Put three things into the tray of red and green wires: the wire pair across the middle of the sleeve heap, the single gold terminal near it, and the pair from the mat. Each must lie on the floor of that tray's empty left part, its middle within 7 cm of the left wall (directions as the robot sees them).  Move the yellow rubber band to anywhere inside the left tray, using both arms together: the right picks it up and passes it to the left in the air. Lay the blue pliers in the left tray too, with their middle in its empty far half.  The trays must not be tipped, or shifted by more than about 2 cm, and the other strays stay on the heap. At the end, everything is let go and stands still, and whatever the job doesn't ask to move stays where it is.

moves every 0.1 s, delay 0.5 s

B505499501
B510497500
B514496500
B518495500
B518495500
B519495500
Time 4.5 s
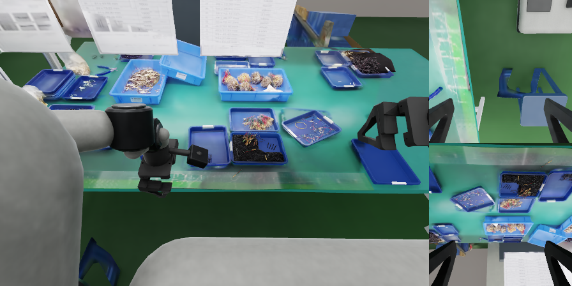C547 R578566313497584554400498498090e621560228 L473615321500600501498501400089e418529268

B519495500
B519495500
B519495500
B518495500
B518495500
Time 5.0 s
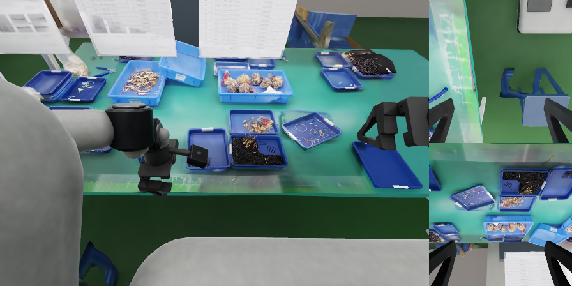C548 R576567314497584554400498498090e618561229 L471616323500600501498501400089e415529270

B518495500
B519495500
B519495500
B519495500
B519495500
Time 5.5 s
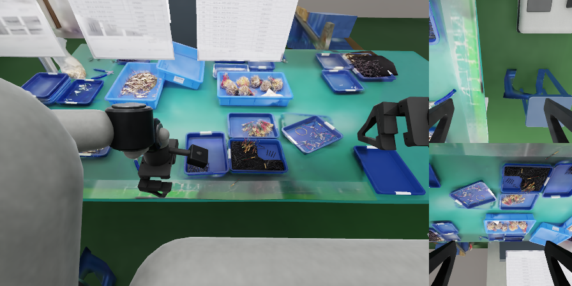C547 R577571315497584554400498497090e620565230 L473619324500600501498501400089e417533270

B519495500
B518495500
B518495500
B518494500
B519494500
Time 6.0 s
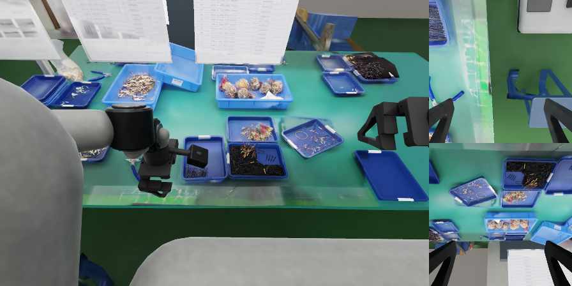C547 R575566319497584554400498497090e618559234 L470614327500600501499501400089e415528273

B519494500
B519495500
B519495500
B518495500
B518495500
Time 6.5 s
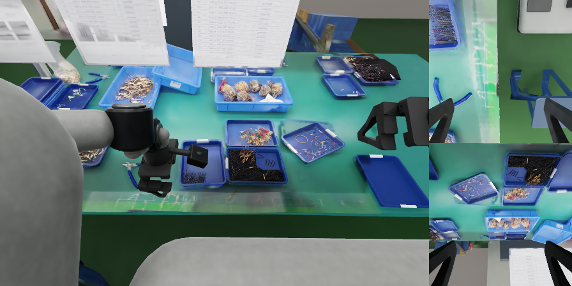C547 R577571319497584554400498497090e620565234 L472619327500600501498501400089e417533274

B518495500
B519495500
B519495500
B519495500
B519495501
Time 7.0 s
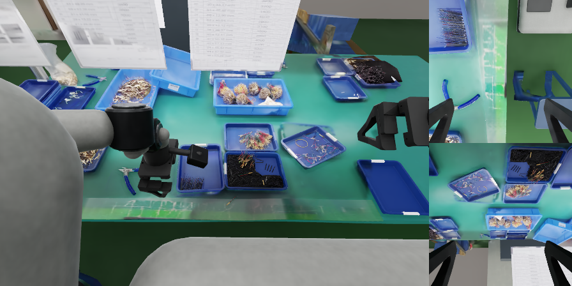C547 R580569316497584554400498497090e623563231 L475618324500600501499501400089e420531270

B519495500
B518495500
B518495500
B518495500
B519495500
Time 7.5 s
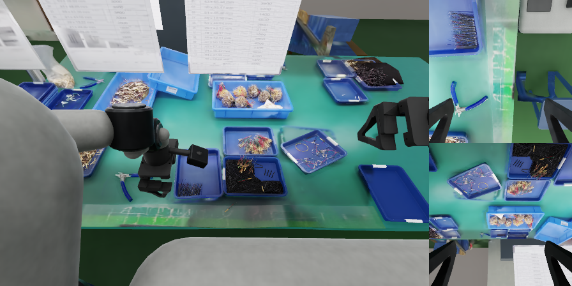C547 R579563316496584554400498496090e623556232 L474611322500600501500501400089e419525268

B519495500
B519494500
B519494500
B519494500
B519495500
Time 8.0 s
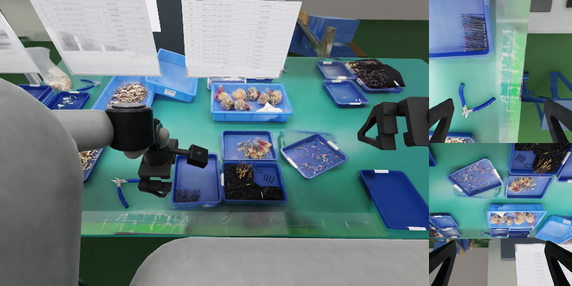C547 R575569316497584554400498498090e617563231 L470617325500600501498501400089e415531272

B518495500
B518495500
B518495500
B518495500
B519495500
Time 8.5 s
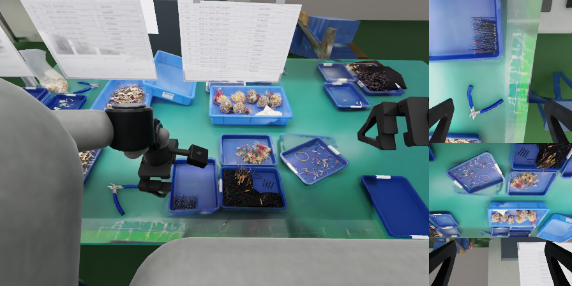C548 R575566316497584554400498497090e618560231 L470614323500600501499501400089e415528269

B519495500
B519495500
B519495500
B519495500
B518495500
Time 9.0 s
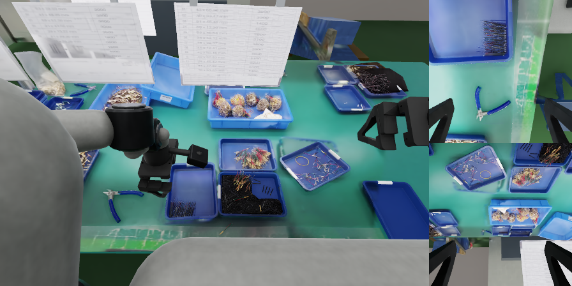C548 R573565317497584554400498497090e616559232 L468613325500600501499501400089e413527272

B518495500
B518495500
B518495500
B519495500
B519494500
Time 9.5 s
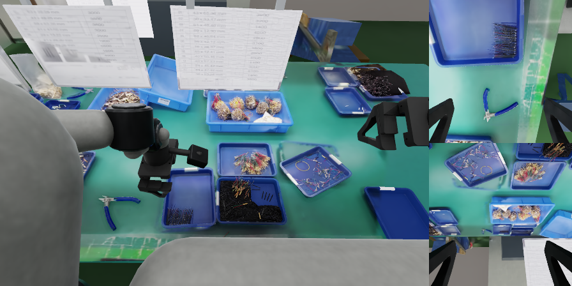C548 R574569317497584554400498498090e616563231 L469618325500600501498501400089e413531272

B519494500
B519494500
B514496500
B509497500
hold
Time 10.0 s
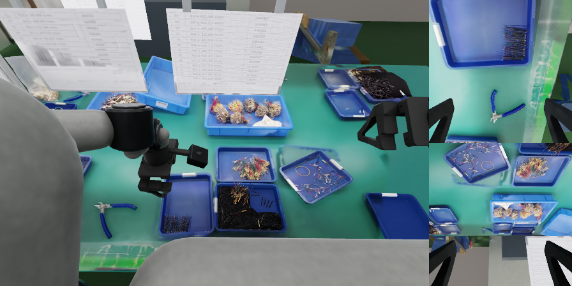C546 R576565317497584554400498497090e619559232 L471614325500600501499501400089e416528271

hold
hold
hold
L493504500500501500500
L486509499500503500500
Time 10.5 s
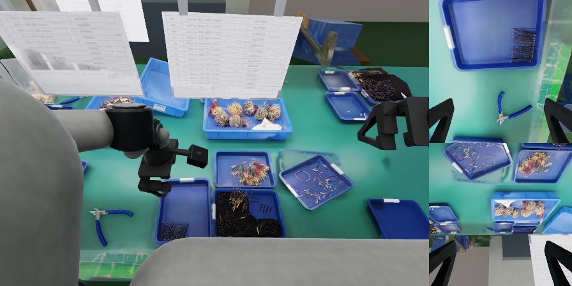C548 R576566316497584554400498497090e618559232 L471614324500600501499501400089e415528270

L475515498500505500500
L467519499500505501500
L469519497500504501500e499489489
L470518497500505501500e500490491
L470515501501506500500
L466516503501506501500
L477512500500503501500
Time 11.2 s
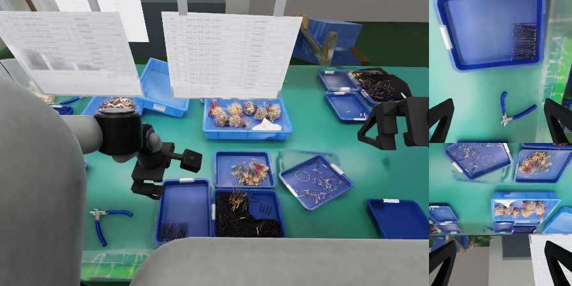C548 R575566316497584554400498497090e618559232 L466618324502600501493501400089e414526267

L479513499500504500500
L476515501501507500500
L466520499501506501500
L477513498
L480512499500504500500
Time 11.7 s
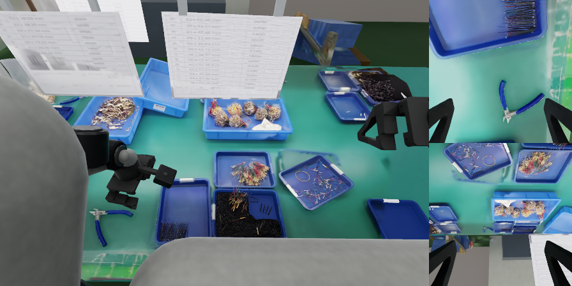C548 R575566316497584554400498497090e618559231 L451628322501600499484499401089e413524262

L476515501501506500500
L466520499500506501500
L480513497500504500500
L481512499500504500500
L477516500501506499500
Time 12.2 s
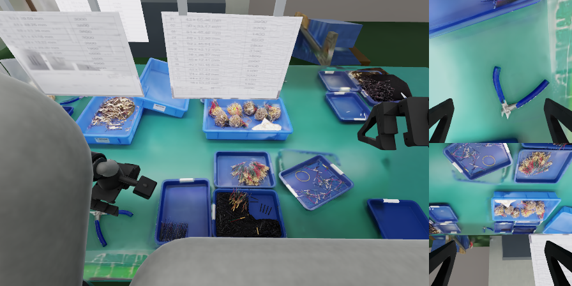C548 R575566316497584554400498497090e619559232 L439635321501600499475500403089e413525260

L467521499500506501500
L481514497499504500500
L488514500500504500500
L491517502501506499500
L487519500500505499500
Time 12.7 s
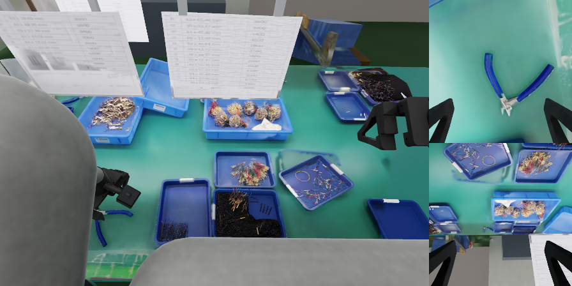C548 R576566316497584554400498497090e619559232 L428642321501600500466500406089e412527261

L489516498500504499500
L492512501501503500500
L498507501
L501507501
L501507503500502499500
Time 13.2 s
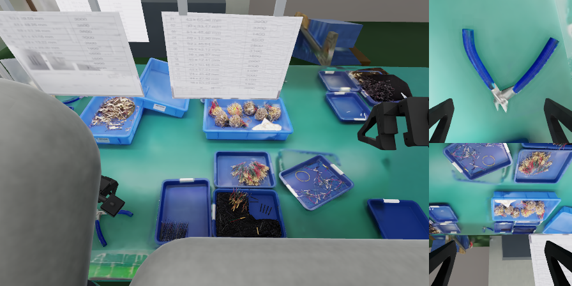C548 R576566316497584554400498497090e619559231 L417651320500600499458499409089e412532263

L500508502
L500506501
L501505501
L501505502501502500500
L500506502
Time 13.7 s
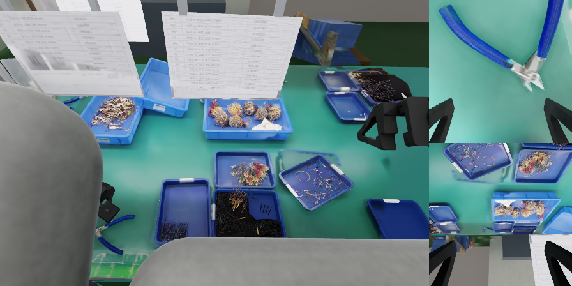C548 R576566316497584554400498497090e619559231 L414655319500600499455499410089e412536265

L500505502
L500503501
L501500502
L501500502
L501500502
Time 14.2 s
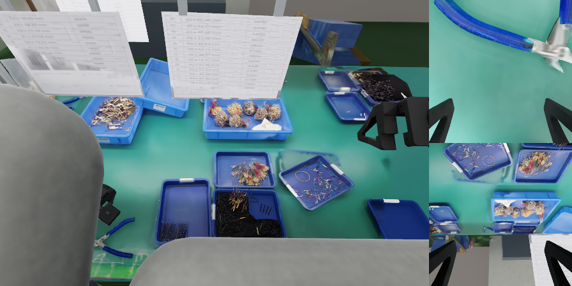C548 R576566316497584554400498497090e619559231 L413659319500600499454499411089e412539266

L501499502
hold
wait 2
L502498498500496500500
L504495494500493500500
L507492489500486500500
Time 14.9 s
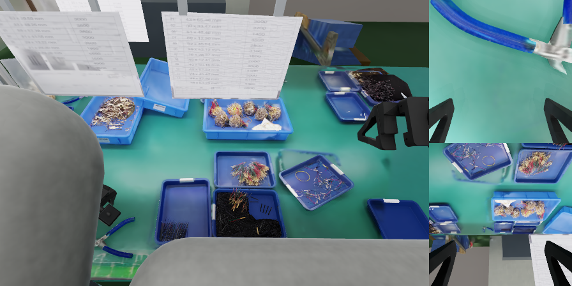C548 R576566316497584554400498497090e619559231 L413660320500600499453499412089e413539266

L507490484499482500500
L507492482499480501500
L508494482500479501500
L510498481500479500500
L509501483500481500500
L504501488499487501500
L504504488499490500500
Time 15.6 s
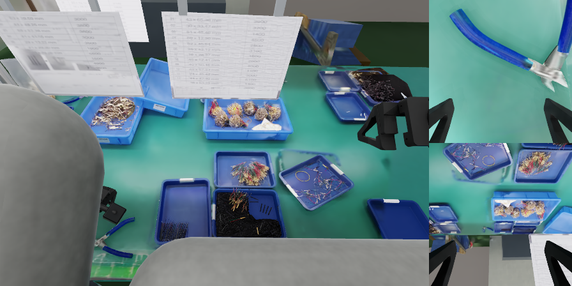C548 R576566316497584554400498497090e619559231 L417657316501600500472500404089e412536264

L504505489499490500500
L505506487499490500500
L505505489499492500500
L504504492499494500500
L503504492499495500500
